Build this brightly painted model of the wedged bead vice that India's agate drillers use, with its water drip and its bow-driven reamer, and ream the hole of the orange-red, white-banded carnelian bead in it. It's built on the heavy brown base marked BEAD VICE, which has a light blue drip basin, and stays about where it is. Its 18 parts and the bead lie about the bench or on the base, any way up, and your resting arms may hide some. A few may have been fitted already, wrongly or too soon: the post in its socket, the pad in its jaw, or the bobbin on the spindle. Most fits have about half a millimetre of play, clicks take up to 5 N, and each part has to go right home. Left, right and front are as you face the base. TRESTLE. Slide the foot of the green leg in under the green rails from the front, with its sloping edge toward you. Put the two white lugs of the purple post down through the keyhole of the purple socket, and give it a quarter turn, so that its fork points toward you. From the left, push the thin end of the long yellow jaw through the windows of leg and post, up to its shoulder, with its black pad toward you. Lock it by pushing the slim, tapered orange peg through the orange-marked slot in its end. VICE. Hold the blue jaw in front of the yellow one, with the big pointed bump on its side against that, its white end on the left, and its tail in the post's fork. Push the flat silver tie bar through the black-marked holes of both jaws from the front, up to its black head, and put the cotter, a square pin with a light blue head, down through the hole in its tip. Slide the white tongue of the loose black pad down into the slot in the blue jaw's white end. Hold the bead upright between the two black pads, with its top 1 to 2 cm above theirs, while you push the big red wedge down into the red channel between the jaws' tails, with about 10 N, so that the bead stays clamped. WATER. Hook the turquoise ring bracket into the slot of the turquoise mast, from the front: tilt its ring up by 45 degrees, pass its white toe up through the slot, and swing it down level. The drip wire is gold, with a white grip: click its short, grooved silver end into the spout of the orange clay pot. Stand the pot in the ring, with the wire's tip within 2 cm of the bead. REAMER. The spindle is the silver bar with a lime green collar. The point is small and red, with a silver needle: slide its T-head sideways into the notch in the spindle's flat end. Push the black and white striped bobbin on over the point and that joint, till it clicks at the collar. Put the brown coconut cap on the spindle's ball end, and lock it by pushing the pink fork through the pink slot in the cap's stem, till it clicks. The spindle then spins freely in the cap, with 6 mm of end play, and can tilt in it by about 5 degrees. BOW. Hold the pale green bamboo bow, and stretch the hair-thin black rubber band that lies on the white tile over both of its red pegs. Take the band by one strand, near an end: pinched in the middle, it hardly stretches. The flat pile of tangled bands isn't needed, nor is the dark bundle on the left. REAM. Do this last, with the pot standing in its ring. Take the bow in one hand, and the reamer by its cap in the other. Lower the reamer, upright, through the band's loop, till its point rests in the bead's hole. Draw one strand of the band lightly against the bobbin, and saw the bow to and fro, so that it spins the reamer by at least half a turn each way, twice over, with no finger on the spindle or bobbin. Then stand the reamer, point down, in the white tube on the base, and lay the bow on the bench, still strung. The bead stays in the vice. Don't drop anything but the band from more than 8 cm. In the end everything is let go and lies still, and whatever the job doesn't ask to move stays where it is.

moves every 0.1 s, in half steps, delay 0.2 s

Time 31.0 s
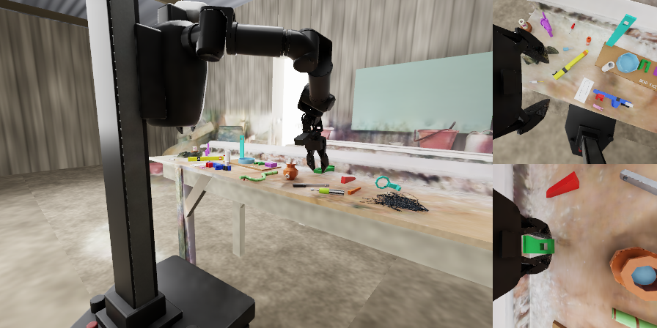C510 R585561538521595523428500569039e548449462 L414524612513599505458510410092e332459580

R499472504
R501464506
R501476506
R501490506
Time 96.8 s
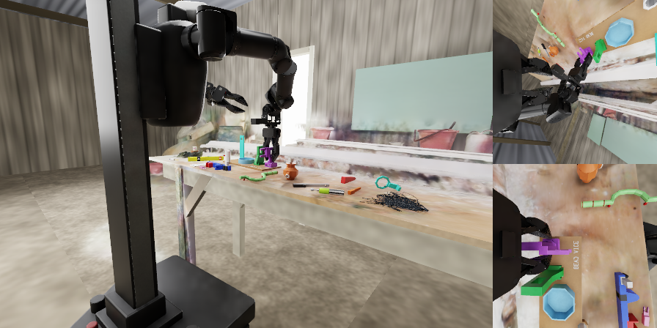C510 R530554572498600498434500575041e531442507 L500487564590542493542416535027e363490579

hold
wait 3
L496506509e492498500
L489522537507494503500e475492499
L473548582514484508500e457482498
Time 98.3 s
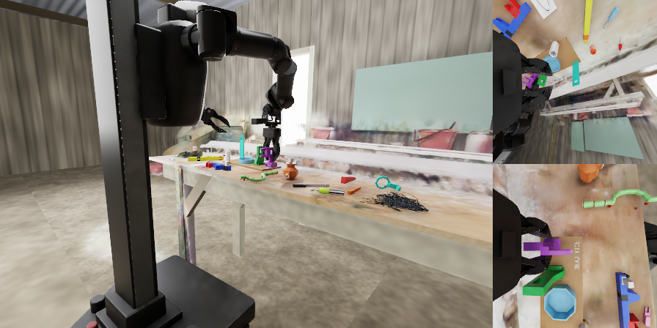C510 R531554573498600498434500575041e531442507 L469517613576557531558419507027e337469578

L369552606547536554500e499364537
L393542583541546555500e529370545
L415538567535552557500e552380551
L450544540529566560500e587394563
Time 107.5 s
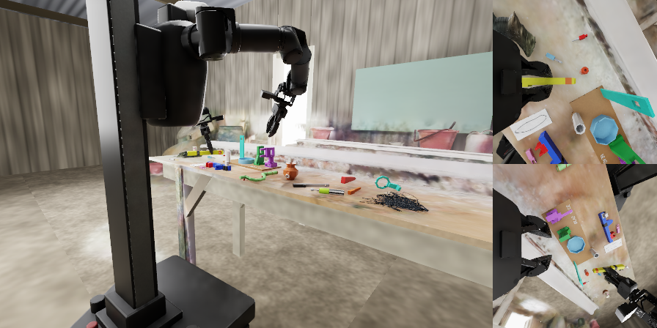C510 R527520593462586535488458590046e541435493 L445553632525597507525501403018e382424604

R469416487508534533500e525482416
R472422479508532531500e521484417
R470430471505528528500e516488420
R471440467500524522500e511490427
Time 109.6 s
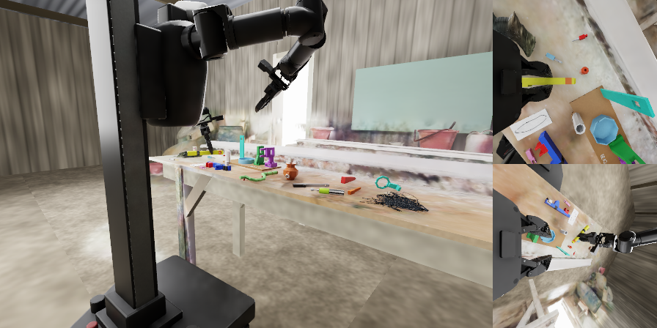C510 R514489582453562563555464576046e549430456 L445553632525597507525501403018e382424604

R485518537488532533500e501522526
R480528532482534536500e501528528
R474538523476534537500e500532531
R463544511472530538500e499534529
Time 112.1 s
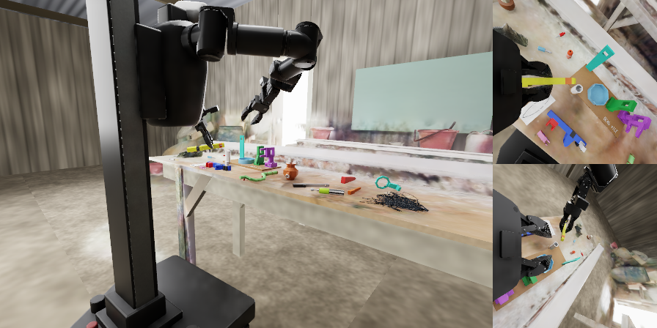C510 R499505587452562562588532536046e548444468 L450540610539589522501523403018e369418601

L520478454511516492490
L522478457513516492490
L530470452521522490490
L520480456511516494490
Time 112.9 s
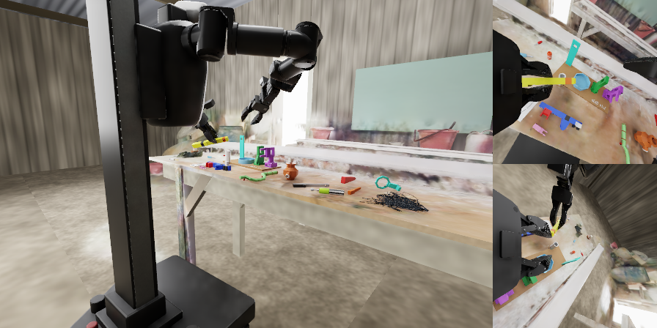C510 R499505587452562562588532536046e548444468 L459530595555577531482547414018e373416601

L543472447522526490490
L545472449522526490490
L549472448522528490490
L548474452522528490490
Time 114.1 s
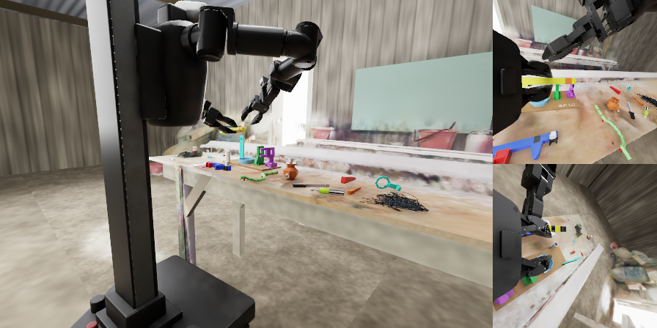C510 R499505587452562562588532536046e548444468 L489514570587545521463587467018e408416598

L542488486515516491490
L533494494511512494490e504512501
L528496499509510496490e495516507
L525496501506506497490
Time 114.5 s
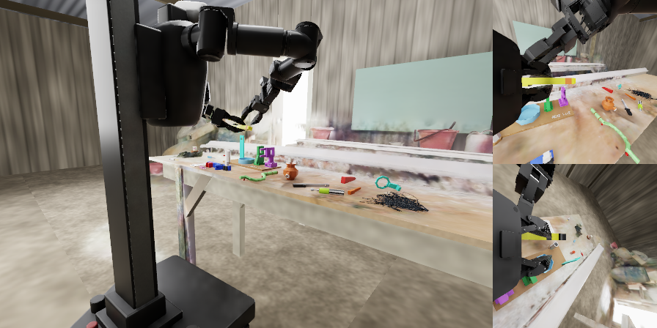C510 R499505587452562562588532536046e548444468 L499511566592537514466592483018e416416595

L523494502506506497490
L518496499506506497490
L514498499504504497490e491514508
L512498500504504497490e488516510
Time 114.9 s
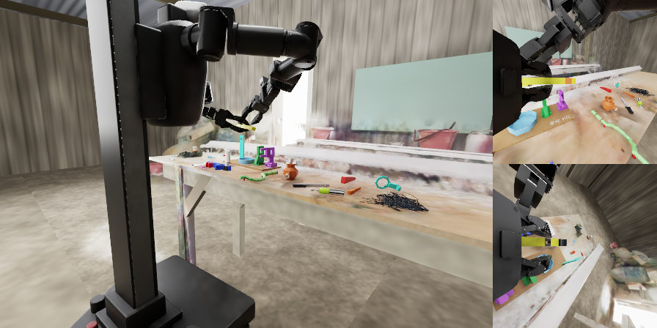C510 R499505587452562562588532536046e548444468 L504511566593534511467594490018e416418595

L513496502
L513496502502502498490
L510496500504504497490
L506498499
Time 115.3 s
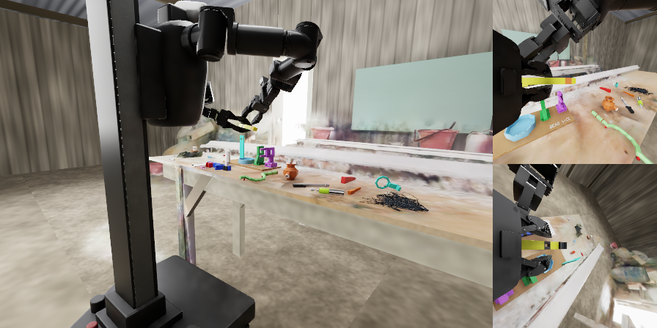C510 R499505587452562562588532536046e548444468 L506511566594533509468594493018e415420596

Le491508506
Le489508508
hold
L500498498
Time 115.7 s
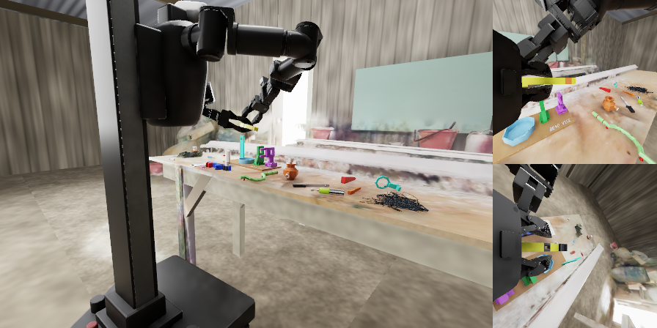C510 R499505587452562562588532536046e548444468 L507511567594532508468595495018e415420596

L500498498
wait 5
R497504505498502502500
R496508509
R492510510500502500500
R493510507
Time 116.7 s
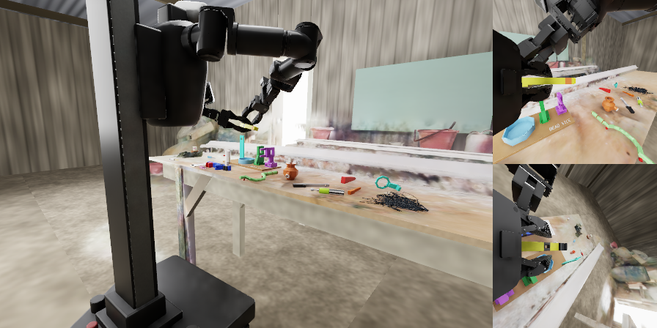C510 R499506588452562562588533535046e548444469 L507510566594532508468595495018e415421597

R491510506
R493508507
R495508507498502500500
R495508505
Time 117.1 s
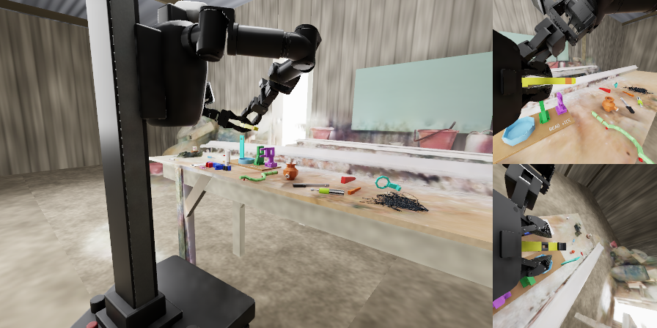C510 R498507589453562562588533534046e548445470 L507510566594532508468595495018e415421597

R493508503
R495506505
R495506505
R495506505
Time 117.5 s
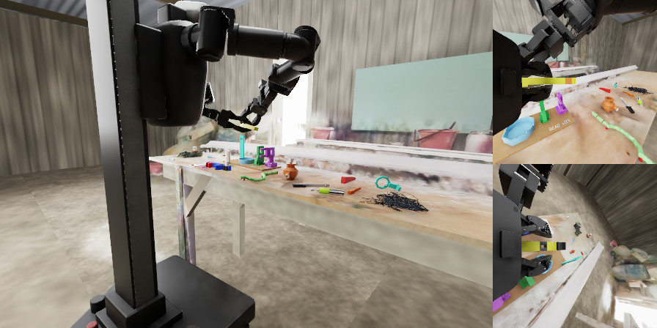C510 R497508590453563562588533533046e548446472 L507510566594532508468595495018e415421597

R493508505
R493508505
R495508505
R495508505
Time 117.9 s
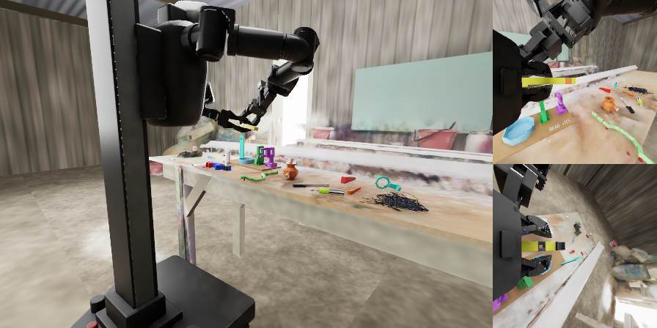C510 R496509592453562562588533533046e547446473 L507510566594532508468595495018e415421597

R495506505
R496504503
hold
hold
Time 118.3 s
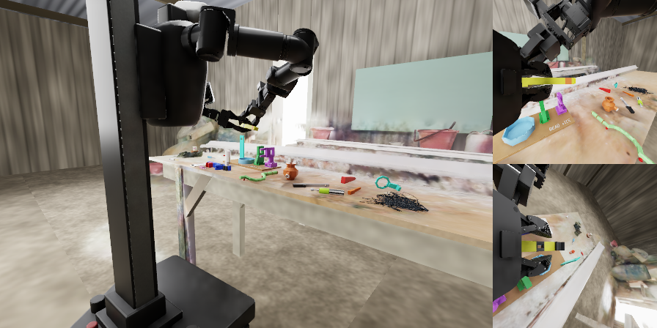C510 R495510592453563562588533533046e547447474 L507510566594532508468595495018e415421597

hold
R498502500500500500464
R500500500500500500464
R500500498500500500472
R500500498500500500487
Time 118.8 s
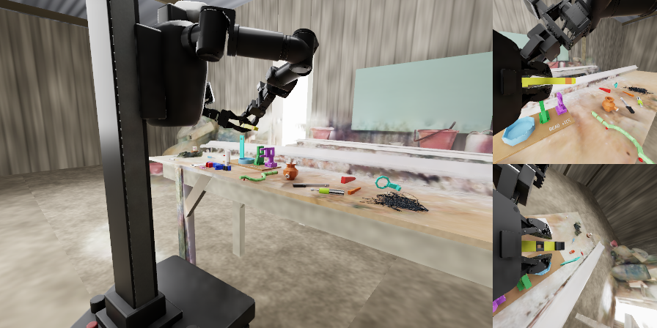C510 R495510593453563562588533533031e547447474 L507510566594532508468595495018e415421597

R500500500500500500487
R500500500500500500487
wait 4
L500500500500500500521
L500500500500500500521
L500500500500500500517
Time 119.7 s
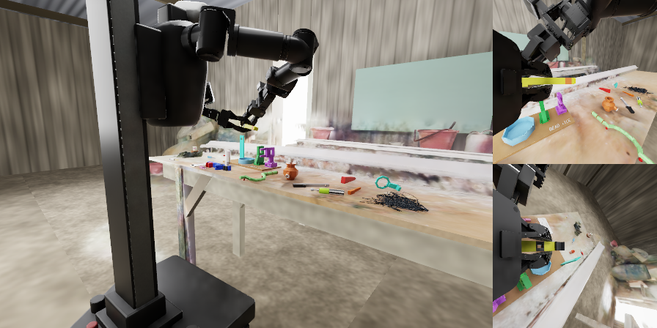C510 R495510593453563562588533533024e547447474 L507510566594532508468595495019e415421597

L500500500500500500507
hold
hold
hold
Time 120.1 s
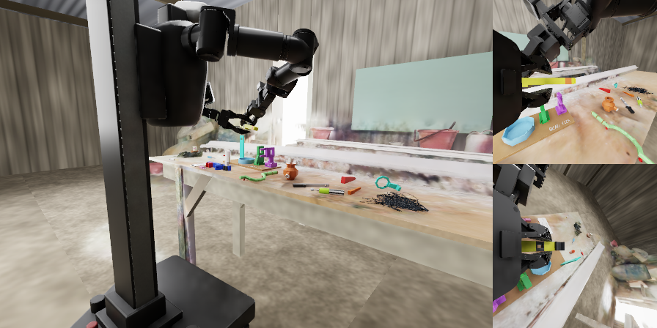C510 R495510593453563562588533533024e547447474 L507510566594532508468595495037e415421597

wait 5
L484494499
L469490498
L467492498
L471494499
L478494500
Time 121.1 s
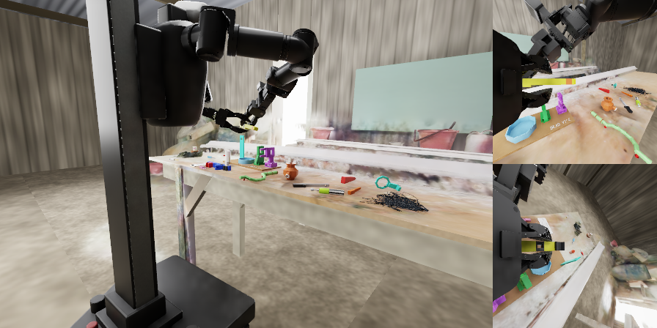C510 R495510593453563562588533533024e547447474 L504509566595532508469595495038e413420597

L482496501
L484496501e483500507
L486498501e483502507
L486500499
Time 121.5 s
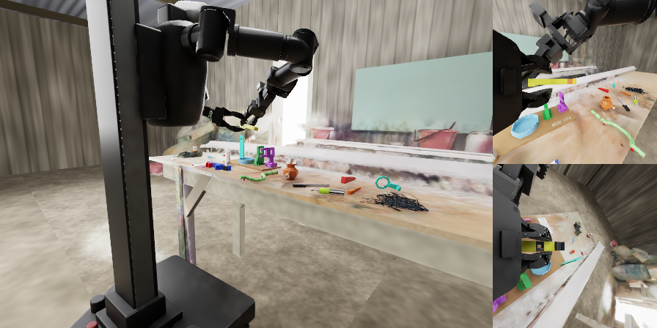C510 R495510593453563562588533533024e547447474 L500507565595532508469595495038e410418598

L487498498
L488498500
L492500501
L496502501
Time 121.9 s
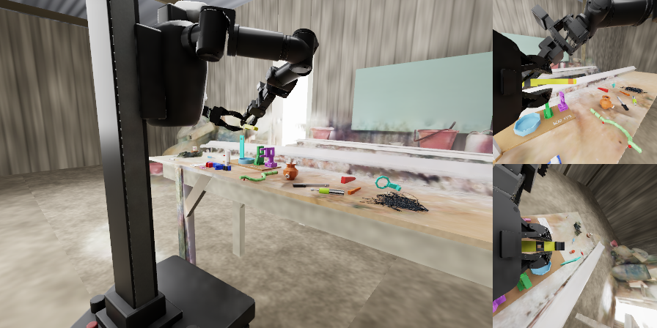C510 R495510593453563562588533533024e547447474 L497506565595532508469595494038e408418599

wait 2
L469500508501496506500
L439498513502492512500
L427496514502492512500
L441494531503492514500
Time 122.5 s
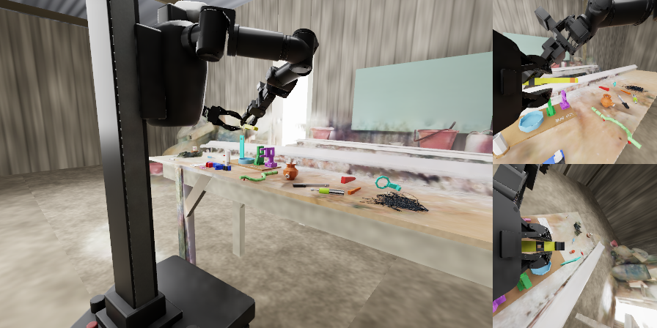C510 R495510593453563562588533533024e547447474 L493506566593534510466594495038e405417599

L451496552503490518500
L459490563505488515500
L482492566507488515500e477440476
L503496573505488515500e493444473
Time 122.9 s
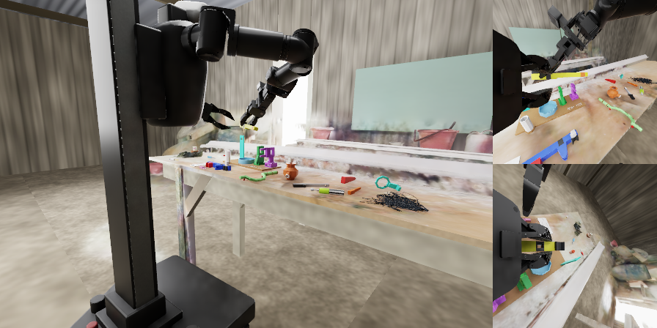C510 R495510593453563562588533533024e547447474 L481506574588544517456590494038e397408598

L517494570507490513500
L511494549506494509500
L516496532503498506500
L520498531501498504500
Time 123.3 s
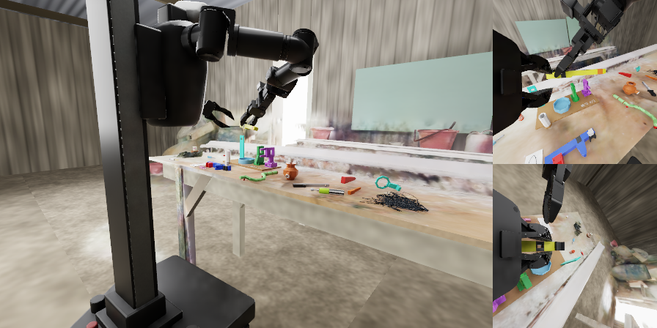C510 R495510593453563562588533533024e547447474 L481505587581552525447585493038e394399594

L520498531501496504500
L517498525
L515498517500498502500
L513498514
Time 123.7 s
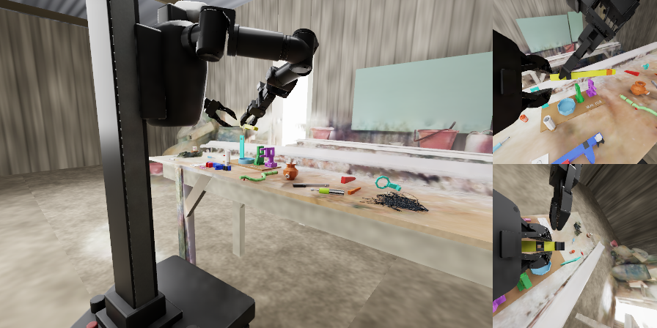C510 R495510593453563562588533533024e547447474 L484505593579555527445583493038e394397593

L512498510
L510498508500500502500
L508500509
L510498508
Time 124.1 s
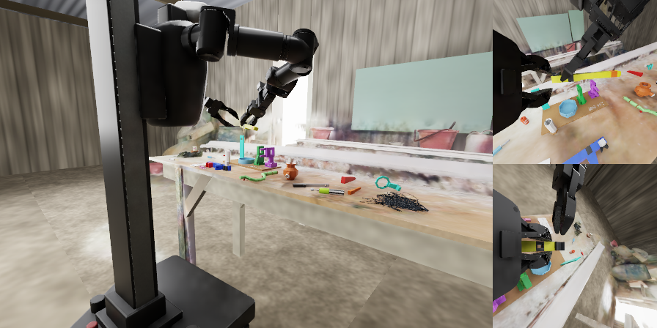C510 R495510593453563562588533533024e547447474 L486505596578556528444582492038e395397592

L510498508500500502500
L505500505
L504498501
hold
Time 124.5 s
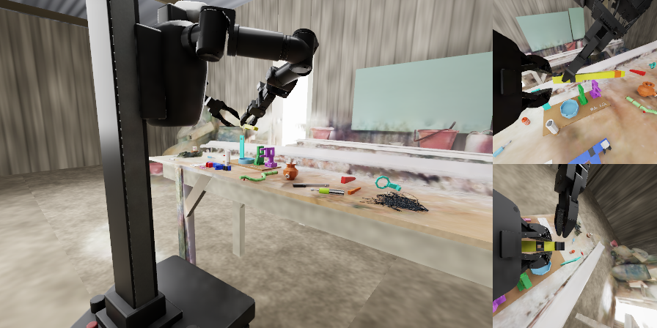C510 R495510593453563562588533533024e547447474 L487505598577557528443582492038e395396592

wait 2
R506504501502500498490e500500498
R521518502502502489490e500502498
R542536504504502477490e500504498
R560548507506502468490e500508500
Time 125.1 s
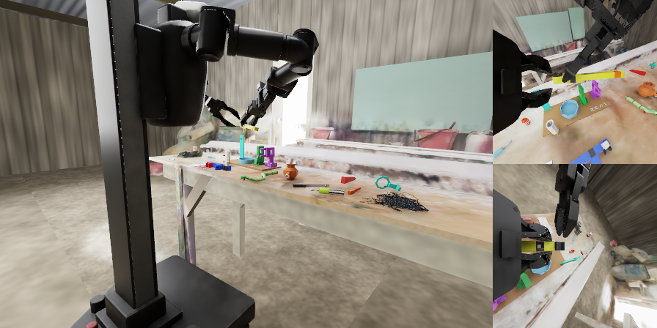C510 R497511593455563563589531533024e547447474 L487505598577557528443582493038e396396592

R573552511507504462490e498508498
R585554510508504456490e498510500
R590546514511502451490e498510500
R588536516513500449490e498510500
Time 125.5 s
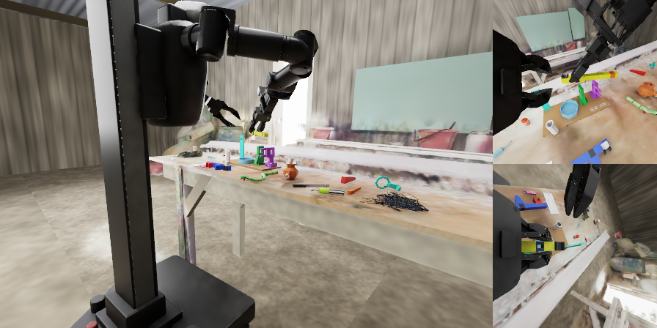C510 R511521595474569567595505532024e547448473 L487505598577557528443582493038e396396592

R584524515513498451490e498512500
R574514517514496455490e498512498
R564504515514496457490e498510498
R553498512513496461490e498508498
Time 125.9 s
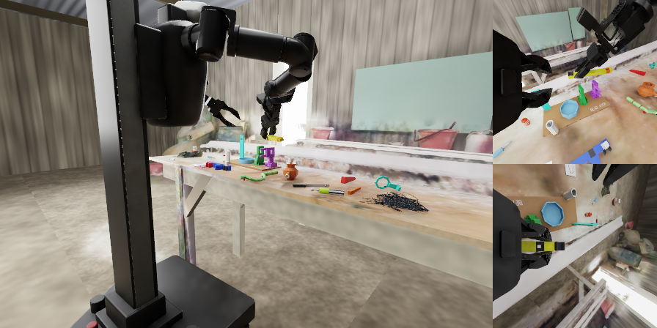C510 R530526599499567575589467531024e547450473 L487505598577557528443582493038e396396592

R539494511511496470490e498508500
R528494509508496478490e498506500
R515498505506498487490e500504500
R506500501501500494490e500502500
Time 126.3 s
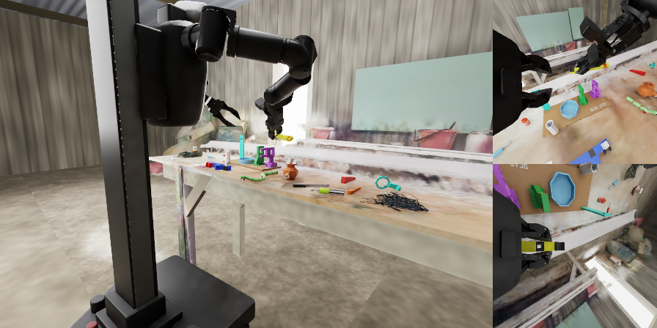C510 R541525602513558581576442529024e546452473 L487505598577557528443582493038e396396592

hold
hold
hold
hold
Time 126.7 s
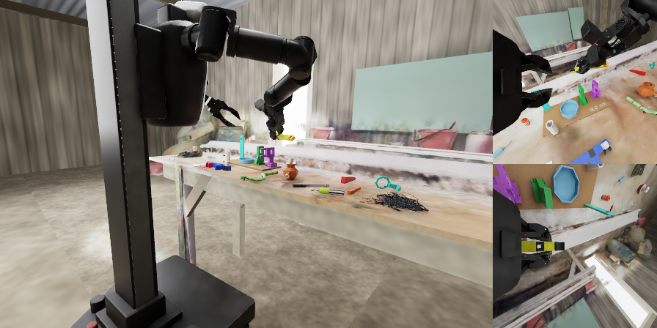C510 R542525602516556581573438528024e546453473 L487505598577557528443582493038e396396592

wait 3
R502500502502500498490e500502498
R509494504504498491490e500504498
R518488509509496482490e500504498
R525480512513494471490e500506498
R525478512516492464490e499508496
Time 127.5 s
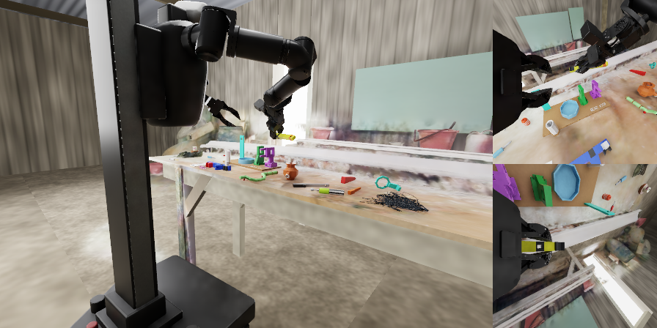C510 R543523603517553583570434528024e546453473 L488505598577557528443582493038e396396592

R517470513519490462490e499508496
R507466513521486459490e499510496
R494460511521484457490e499510496
R483460509521482459490e499510494
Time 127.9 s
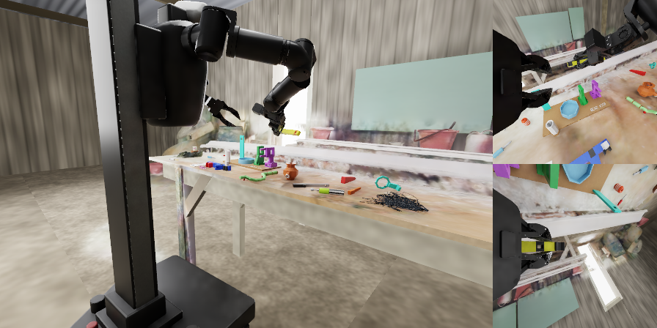C510 R547516607523535591547415521024e546454472 L488505598577557528443582493038e396396592

R471460507521480461490e499510494
R464464503520482466490e499510496
R459470498519482470490e499508496
R458476496516484477490e499506496
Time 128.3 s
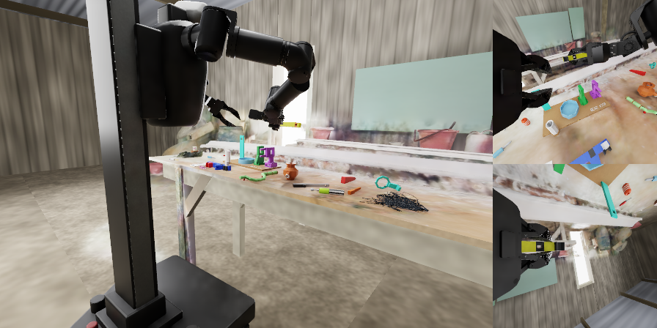C510 R542506610517513598517402510024e546456472 L488505598577557528443582493038e396396592

R468486494511488482490e499506496
R479494496506492489490e500504498
R493500495e500500498
hold
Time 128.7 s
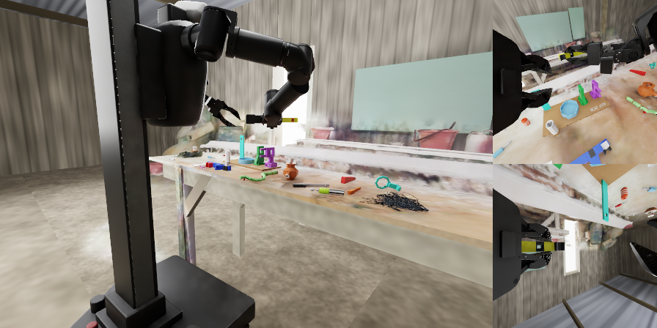C510 R535501609508501600501400501024e545457471 L488505598577557528443582493038e396396592

hold
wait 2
R481516506500498500490e494512509
R428558520498492500490e478544535
R365604527496488501490e456580557
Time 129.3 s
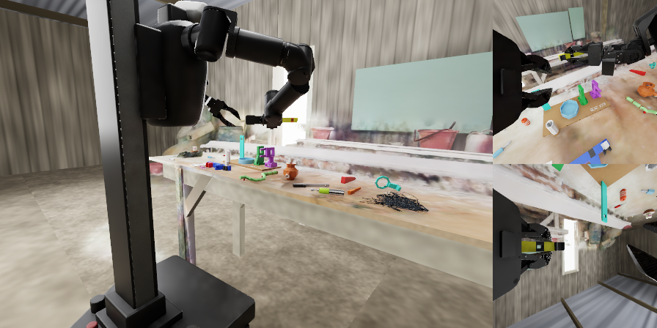C510 R534501609507500600500400500024e544459472 L488505598577557528443582493038e396396592

R327620524496486503490e436600561
R330604516497488507490e430596550
R385566507499494506490e447566530
R451528501e476530511
